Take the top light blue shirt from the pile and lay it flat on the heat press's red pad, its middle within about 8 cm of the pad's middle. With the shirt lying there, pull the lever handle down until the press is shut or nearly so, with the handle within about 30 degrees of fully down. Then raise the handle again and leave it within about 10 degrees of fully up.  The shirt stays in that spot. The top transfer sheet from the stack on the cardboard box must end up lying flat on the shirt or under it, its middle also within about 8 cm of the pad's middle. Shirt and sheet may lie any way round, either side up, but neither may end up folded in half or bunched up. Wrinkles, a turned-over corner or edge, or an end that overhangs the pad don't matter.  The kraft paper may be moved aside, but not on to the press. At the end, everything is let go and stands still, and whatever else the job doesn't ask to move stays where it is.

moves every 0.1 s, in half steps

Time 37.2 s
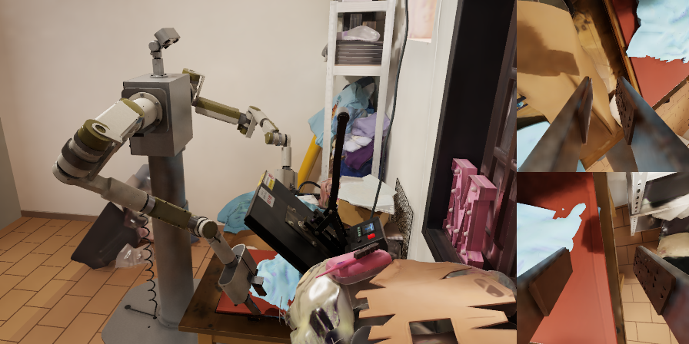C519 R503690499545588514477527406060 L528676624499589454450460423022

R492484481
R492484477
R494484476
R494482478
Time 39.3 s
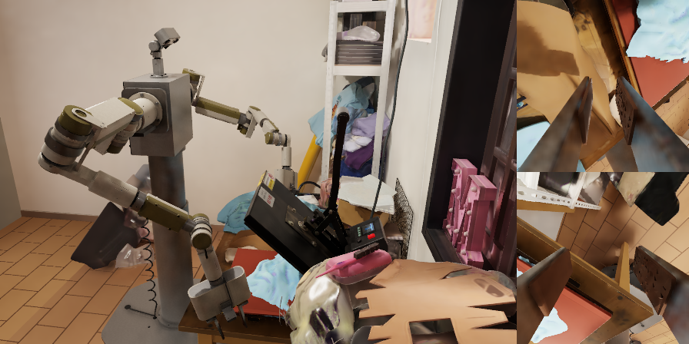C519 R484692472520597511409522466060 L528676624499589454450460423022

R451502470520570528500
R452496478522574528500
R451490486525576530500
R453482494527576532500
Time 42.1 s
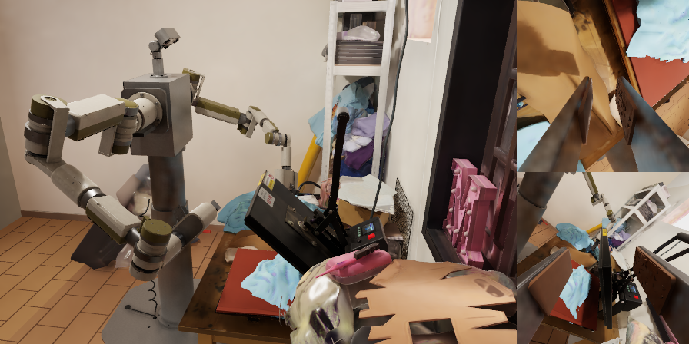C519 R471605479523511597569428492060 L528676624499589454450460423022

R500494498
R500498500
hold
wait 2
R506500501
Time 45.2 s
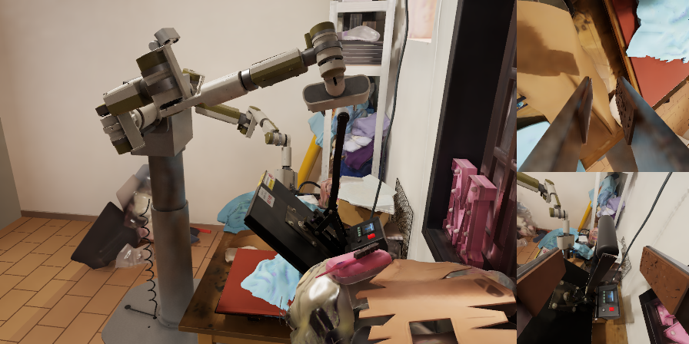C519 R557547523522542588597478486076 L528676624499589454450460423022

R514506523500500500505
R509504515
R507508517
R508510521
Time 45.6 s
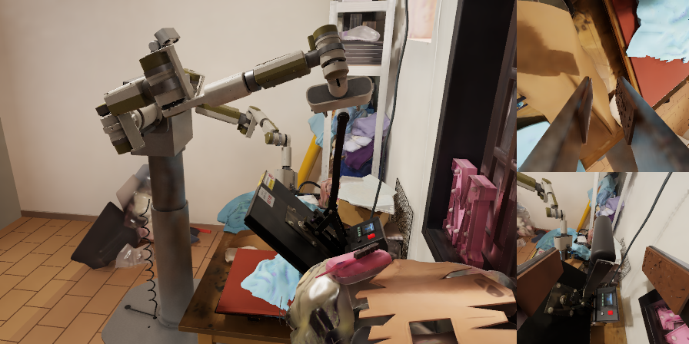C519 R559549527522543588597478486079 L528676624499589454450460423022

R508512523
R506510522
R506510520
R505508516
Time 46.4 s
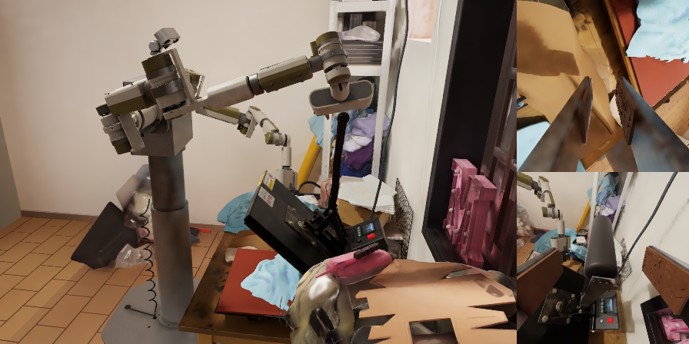C519 R561552534522543588597478486079 L528676624499589454450460423022

R501506510
R501506510
R503504510
R503504508
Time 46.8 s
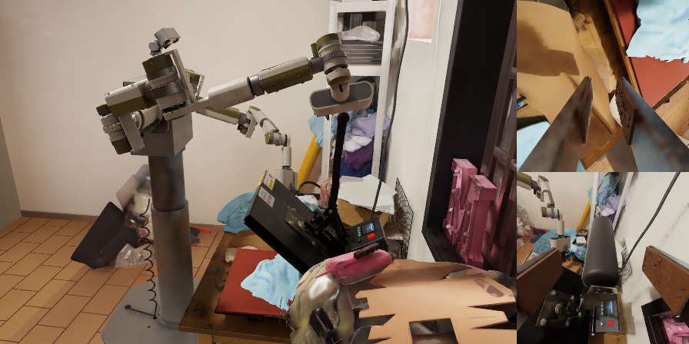C519 R562553536522543588597478487079 L528676624499589454450460423022

R501504506
R501504506
R501502506
R501502506
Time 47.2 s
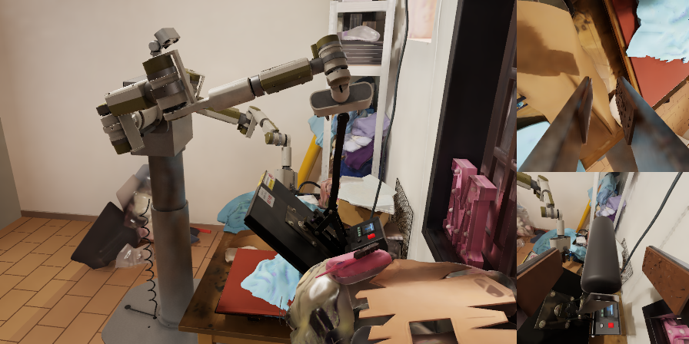C519 R562554538522543588597478487079 L528676624499589454450460423022

R502502504
R502502504
R500502504
R500502504
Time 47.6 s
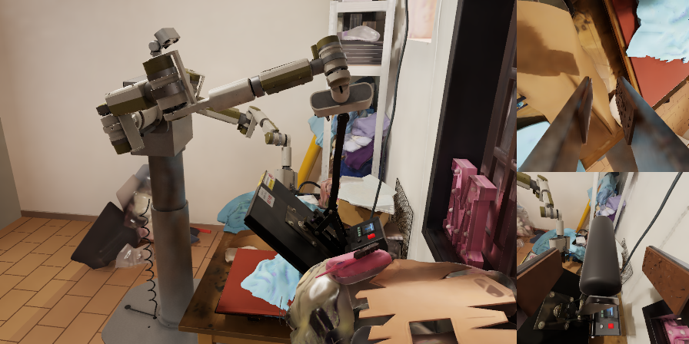C519 R562554539522543588597478487079 L528676624499589454450460423022

R500504504
R500502504
R500502504
R500502504
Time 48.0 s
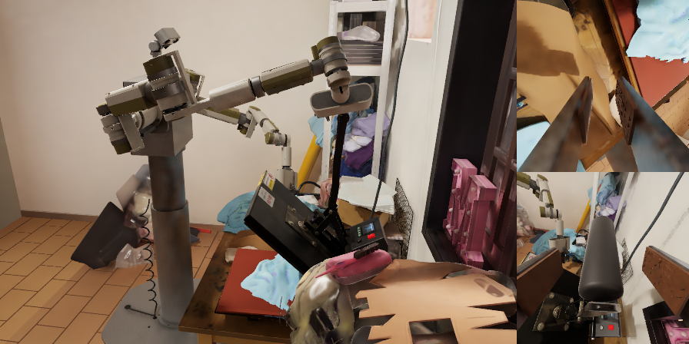C519 R562554540522543588597478487079 L528676624499589454450460423022

R500502504
R502502504
R502502504
hold
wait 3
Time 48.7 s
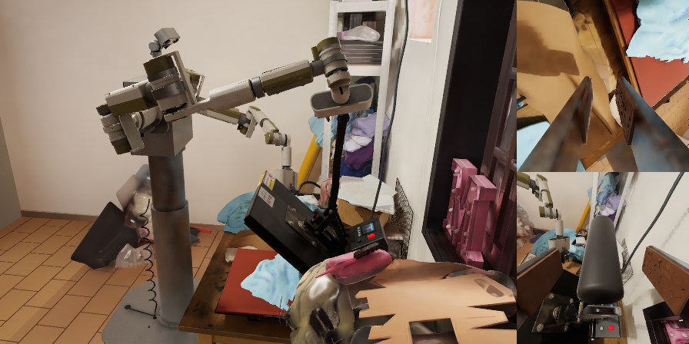C519 R563555540522543588597478487079 L528676624499589454450460423022

R500500500500500500462
R500500500498500500462
R500500500500500500483
R500500500500500500495
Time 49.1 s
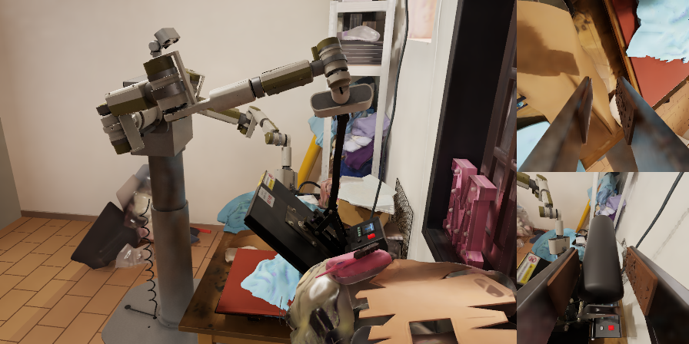C519 R563555540522543588597478486043 L528676624499589454450460423022

hold
hold
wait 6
R488502503502500496500
R476504504503500494500
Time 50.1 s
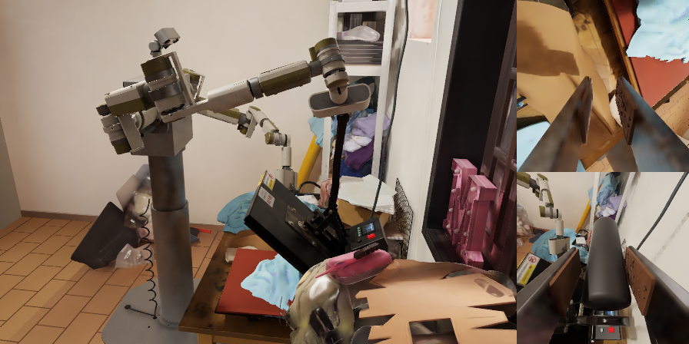C519 R561555541523542588596476487042 L528676624499589454450460423022

R470504501503500494500
R472504500501498492500
R474504500501498494500
R474506500503500494500
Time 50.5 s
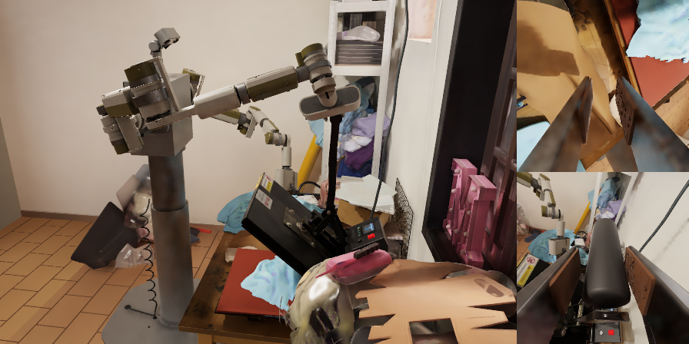C519 R556556542525539589595471487042 L528676624499589454450460423022

R474508500503500492500
R472508500503498494500
R472508502503498494500
R472508502501498492500
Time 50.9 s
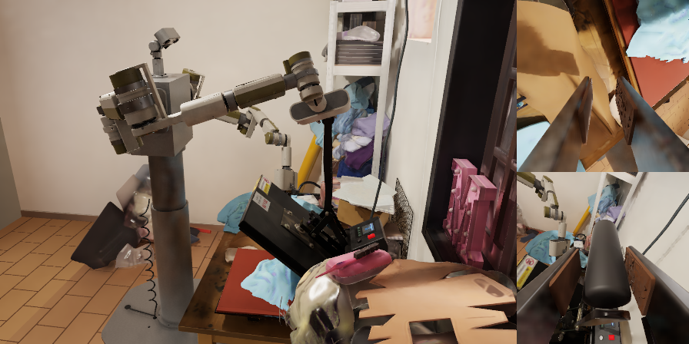C519 R550557543526535590593465487042 L528676624499589454450460423022

R472508502501498492500
R472508502503500494500
R474508502503500494500
R472508502501498492500
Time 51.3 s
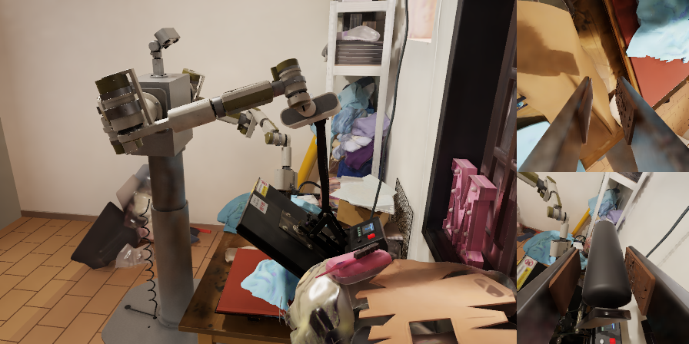C519 R545558543527532591591461487042 L528676624499589454450460423022

R472510502501498492500
R474512502503498494500
R474510502503498494500
R474510502503498492500
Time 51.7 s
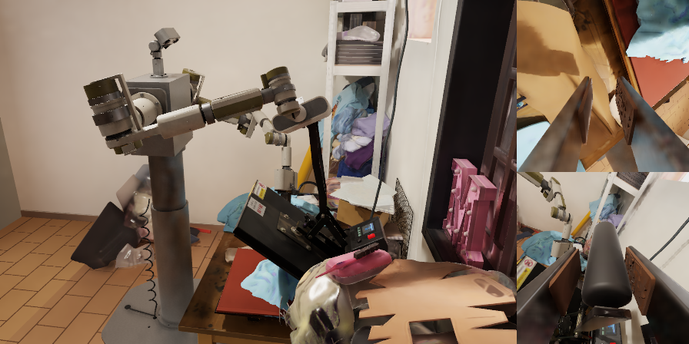C519 R539560544527529592589455488042 L528676624499589454450460423022

R474510502503498492500
R474512502501500494500
R474512502501500494500
R474510500503498494500
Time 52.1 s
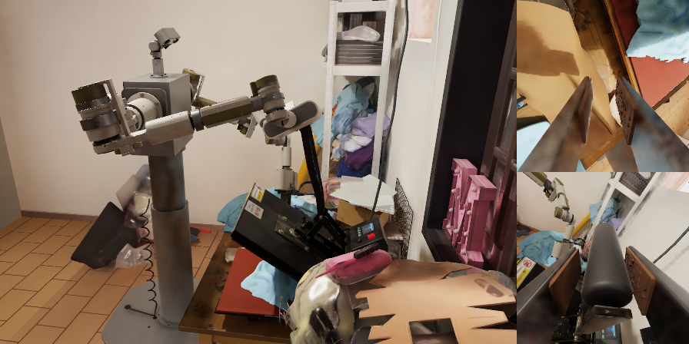C519 R534563545528526593586451488042 L528676624499589454450460423022

R474512500503498494500
R476514502501498492500
R476514504501498492500
R476512502503498494500
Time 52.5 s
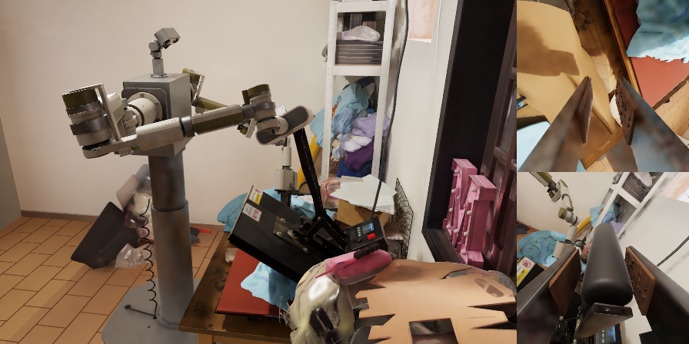C519 R529565546528522593583446488042 L528676624499589454450460423022

R474514502503498494500
R476514502501498492500
R476512502501498494500
R476514502501498494500
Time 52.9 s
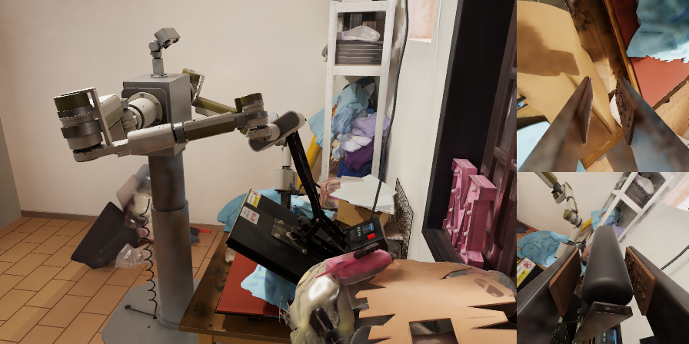C519 R523568546527520594580441489042 L528676624499589454450460423022

R476516502503498492500
R476516502503498492500
R476516502501498494500
R478516502501498494500
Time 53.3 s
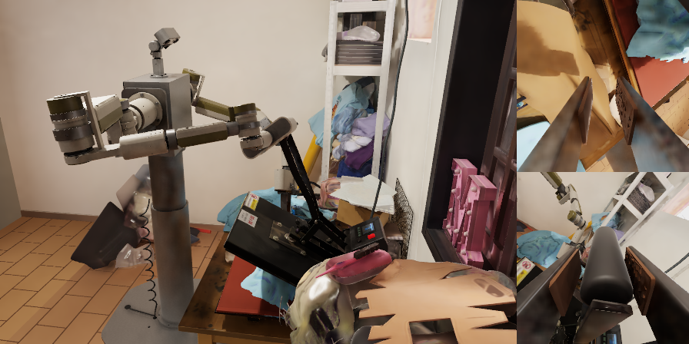C519 R518571547526516595577437490042 L528676624499589454450460423022

R478516502501498492500
R476516502501498492500
R478516502503498494500
R478516502503498494500
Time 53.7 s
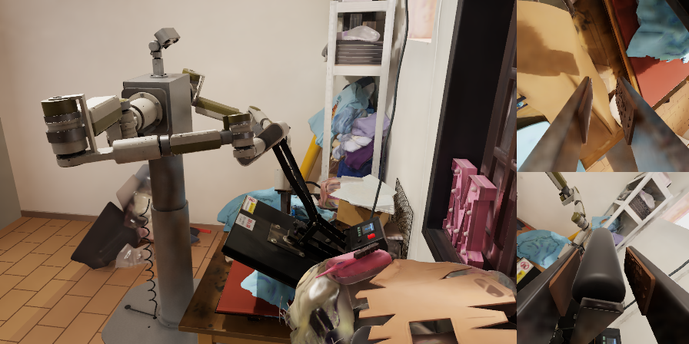C519 R513574548525513596573432490042 L528676624499589454450460423022

R478518502501498494500
R480520504499498494500
R480520504499498492500
R478518502501498492500
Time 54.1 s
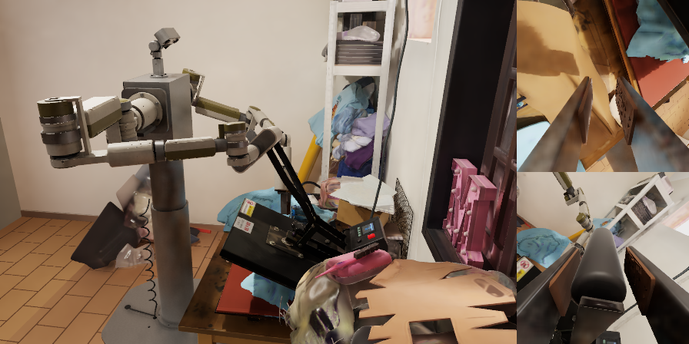C519 R509578548524512596569428491042 L528676624499589454450460423022

R478518502501498494500
R480518502501500494500
R480518502501500494500
R480520502499500494500
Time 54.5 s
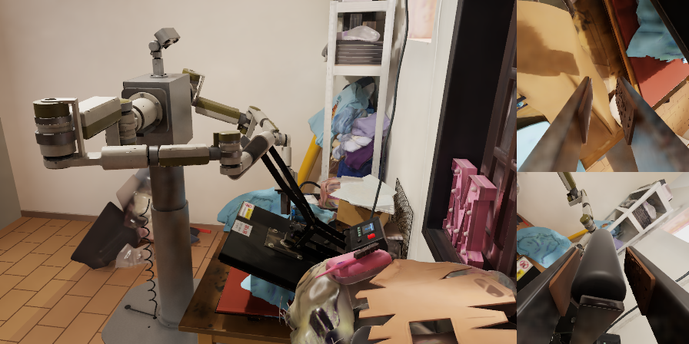C519 R504582549524510597565425491042 L528676624499589454450460423022

R480520502499500494500
R480520502499500492500
R482520502499500492500
R482520502499500494500
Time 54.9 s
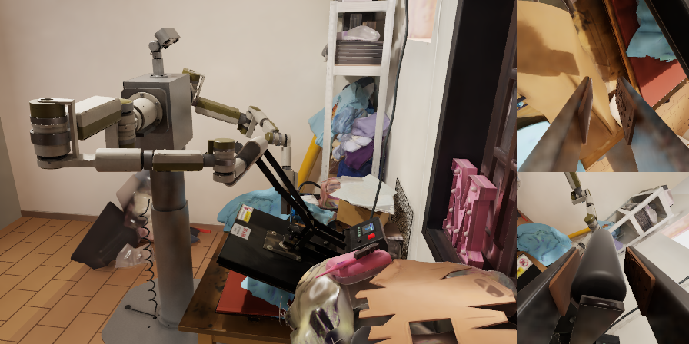C519 R500586550524509597561421492042 L528676624499589454450460423022

R480522502499500494500
R480522502498500494500
R482520504498500494500
R484520503499500492500
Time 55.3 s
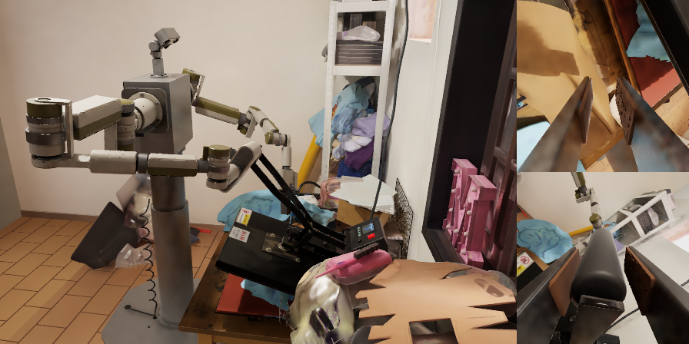C519 R496591550525509597556418493042 L528676624499589454450460423022

R484522501499500492500
R482522502499500494500
R482522502499500494500
R484522501499500494500
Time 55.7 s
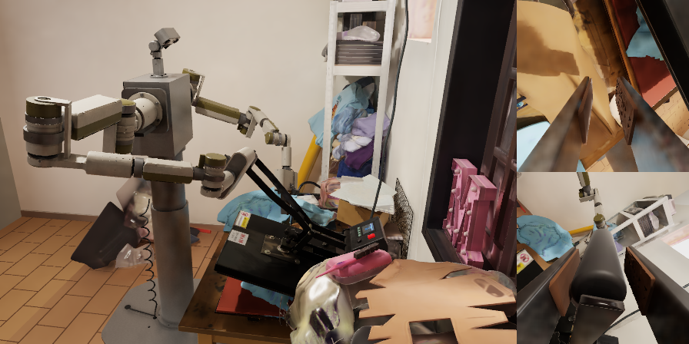C519 R492595551525508597552415494042 L528676624499589454450460423022

R484524501499500494500
R484524501499500494500
R484522501499500494500
R484522501499500494500
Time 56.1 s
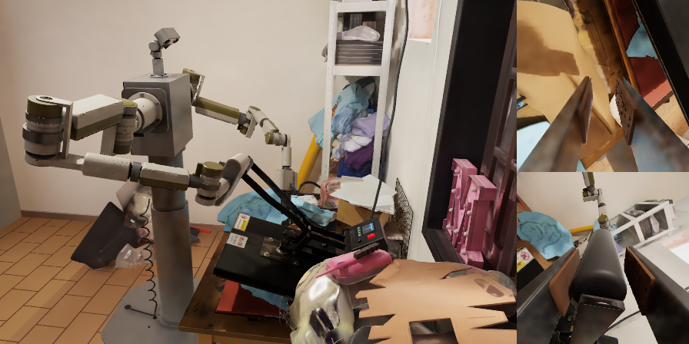C519 R489600551525507597547412494042 L528676624499589454450460423022

R484524501499500494500
R486524501499500492500
R486524501499500492500
R484526503499500494500
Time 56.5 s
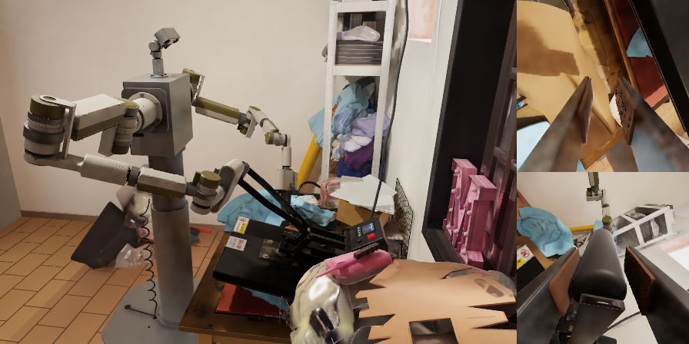C519 R486605551525506597542409495042 L528676624499589454450460423022

R486526503499502494500
R486524501499502494500
R486522501499500494500
R492514501
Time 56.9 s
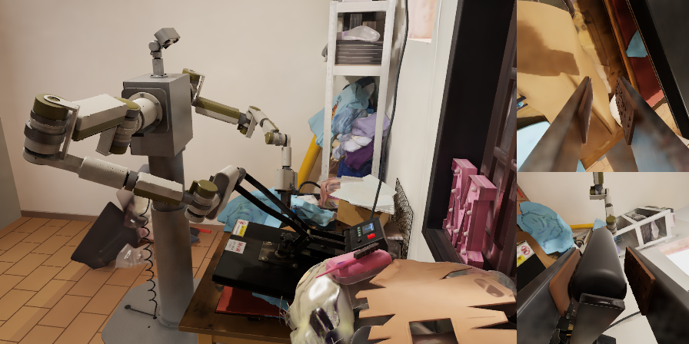C519 R483610552526505596537407495042 L528676624499589454450460423022

R494514501500500498500
R492516501500500496500
R492518503498500496500
R492516501498500496500
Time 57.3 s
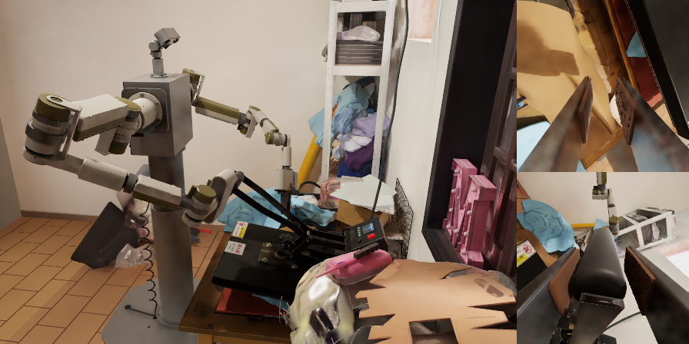C519 R482613552527506596535406496042 L528676624499589454450460423022

R492514501500500496500
R494514501500500496500
R494512501
R496510500500500498500
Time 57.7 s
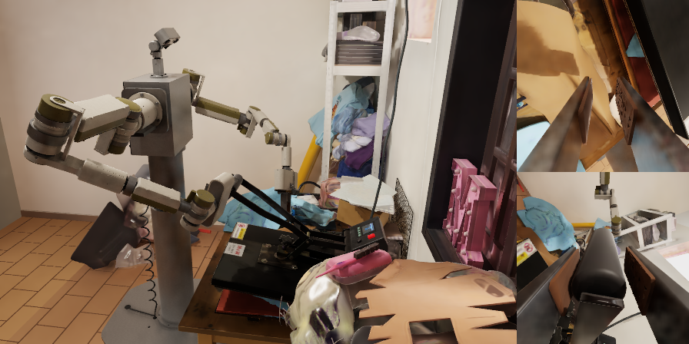C519 R480616552527505596532405496042 L528676624499589454450460423022

R496510502
R496510502500500498500
R496508500
R496506500500500498500
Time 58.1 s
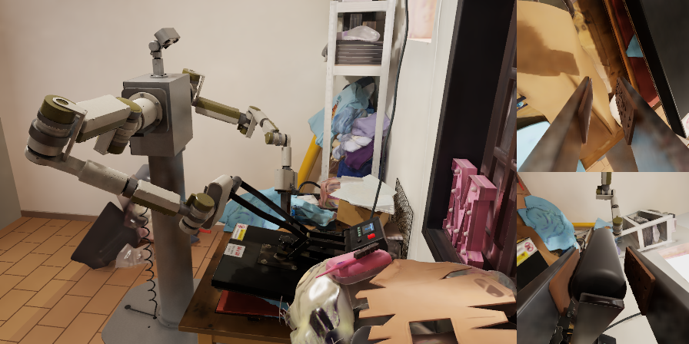C519 R480617552527505596531405497042 L528676624499589454450460423022

R498506500
R498506500500500498500
R498504500
R498504500
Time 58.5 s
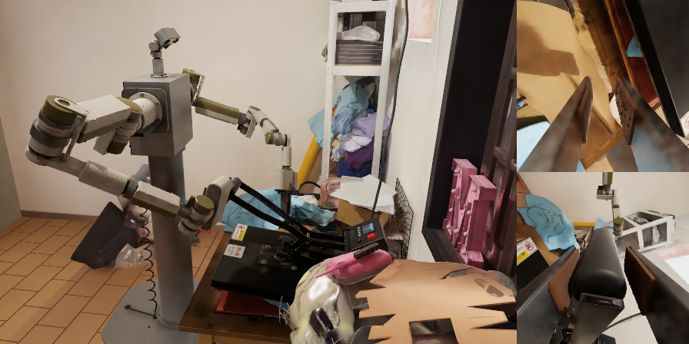C519 R479618552527505596530405497042 L528676624499589454450460423022

R498504500
R498504500500500498500
R498504500
R498504500
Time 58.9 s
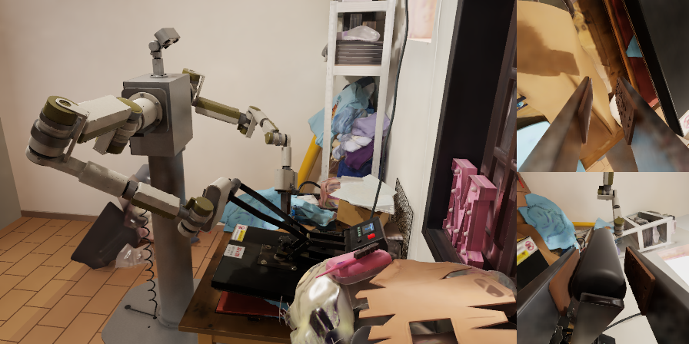C519 R479619552527505596529404497042 L528676624499589454450460423022

R498504500500500498500
R498504502
R498504502
R498504500
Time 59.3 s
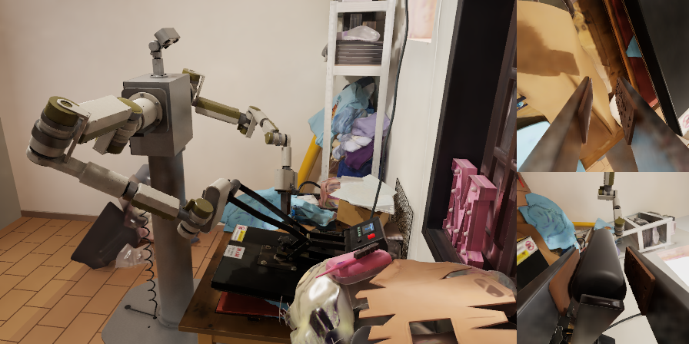C519 R478620552527505596528404497042 L528676624499589454450460423022

R498504500
hold
hold
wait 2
R504490500
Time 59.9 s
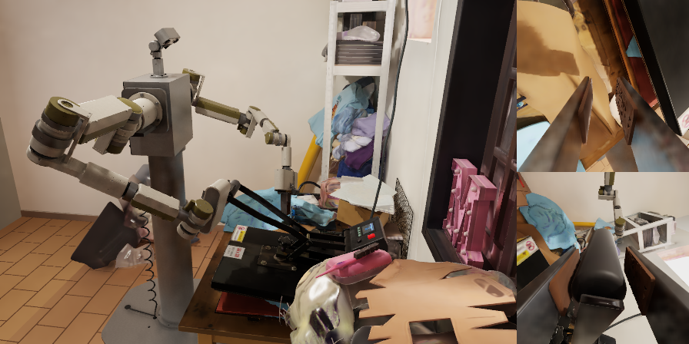C519 R478621552527505596528404497042 L528676624499589454450460423022

R510478499502500504500
R512472497503500508500
R512472497501500506500
R512474499500500504500
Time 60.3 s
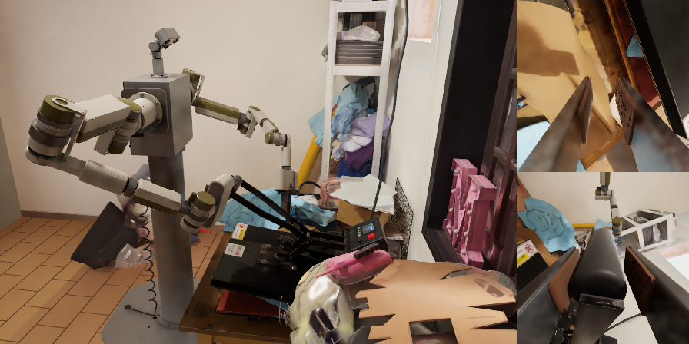C519 R480616552526505596533406496042 L528676624499589454450460423022

R512476499501500506500
R514474499501500506500
R514472497501500506500
R514474497501500506500
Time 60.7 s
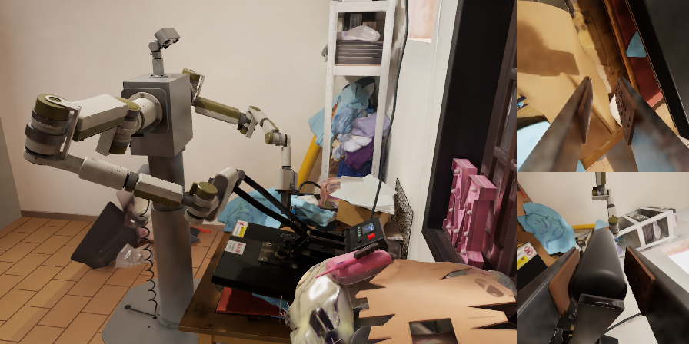C519 R483611552526506596538408496042 L528676624499589454450460423022

R516474499502500506500
R514474499502500506500
R514472499501500506500
R514474499501500506500
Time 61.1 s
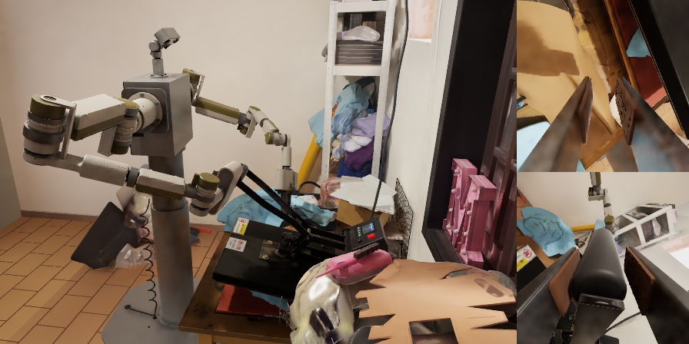C519 R486606551525507596543410495042 L528676624499589454450460423022

R516474497501500506500
R516474497501500506500
R516474499502502506500
R518474498502502506500
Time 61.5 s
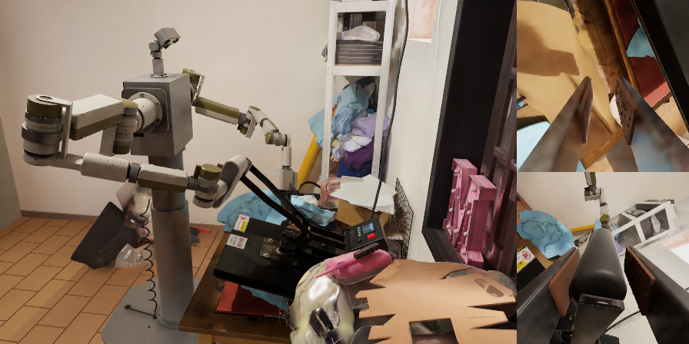C519 R489601551526508596548412494042 L528676624499589454450460423022

R518474498501500506500
R518474498501500506500
R516474497502500506500
R516476497503500508500
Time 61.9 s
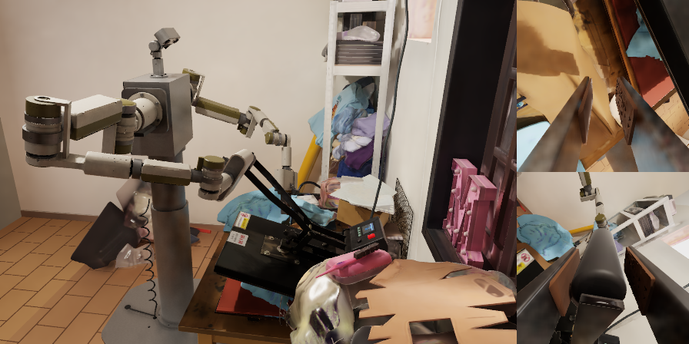C519 R492596551525508596553415493042 L528676624499589454450460423022

R518478496501500508500
R518476498501500506500
R518476498501500506500
R520476498501500506500
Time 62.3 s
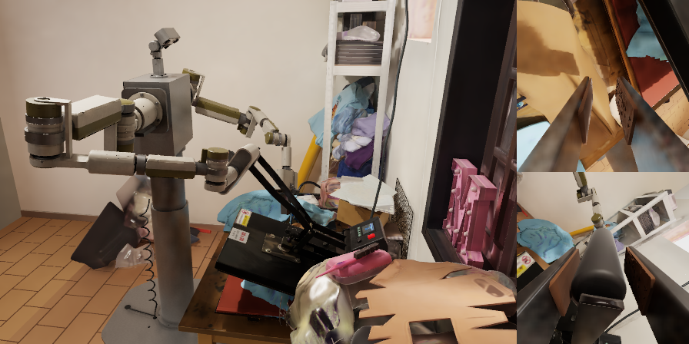C519 R496591550525509596557418493042 L528676624499589454450460423022

R520476498502500506500
R520476496502500506500
R520478496501500506500
R518478498501500506500
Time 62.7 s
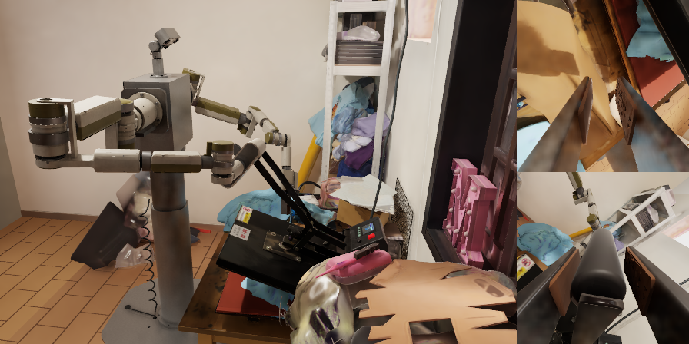C519 R500587550524509597562422492042 L528676624499589454450460423022

R520478498501500506500
R522478498501500508500
R522478496501502508500
R520480496501502506500
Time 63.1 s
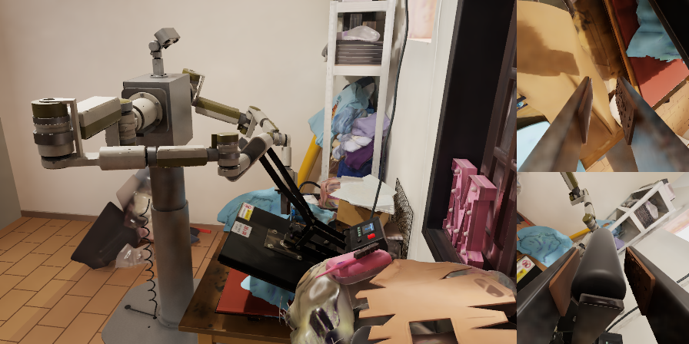C519 R504583549524511596566425492042 L528676624499589454450460423022

R522480496501500506500
R522480498501500506500
R522478498501500506500
R520480498501500506500
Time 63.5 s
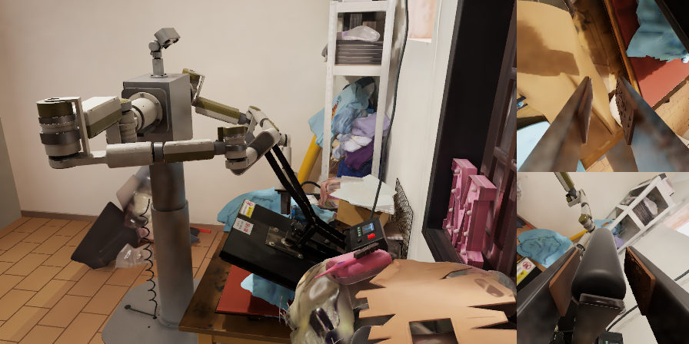C519 R508579548524512596570429491042 L528676624499589454450460423022

R522480498501502506500
R524482496499504508500
R524482496499504508500
R522480498499502506500
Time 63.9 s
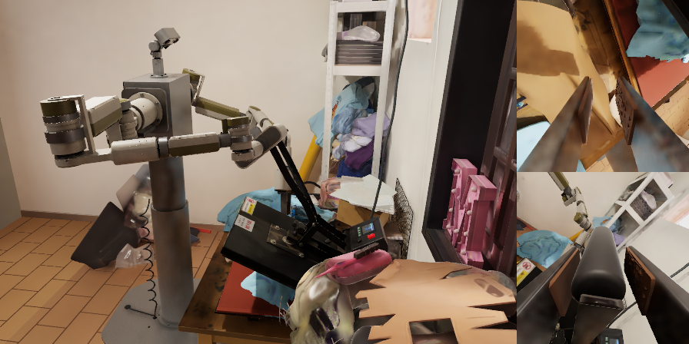C519 R513575548525514596574433490042 L528676624499589454450460423022

R524482498497502506500
R524482496499502506500
R524480496499502506500
R524482496499504508500
